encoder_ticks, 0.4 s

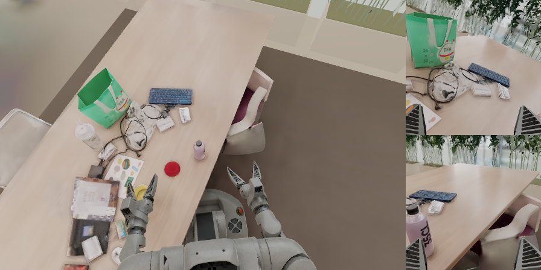R joints -132 -2 3 -156 2 -25 8, 387 -196 220, 92 13 -38, 13 -99 -3, 119. L joints 141 -17 -11 -167 -18 31 -12, 353 258 272, 93 -1 -37, 11 -95 30, 119. Camera -6 8 1378, 45 -3 -89, -10 -99 -2
545,2028,2078,279,2069,1759,2137,119,3655,1855,1928,147,1848,2401,1913,119

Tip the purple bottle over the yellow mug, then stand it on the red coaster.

642,1982,2075,367,2074,1759,2190,119,3655,1855,1928,147,1848,2401,1913,119
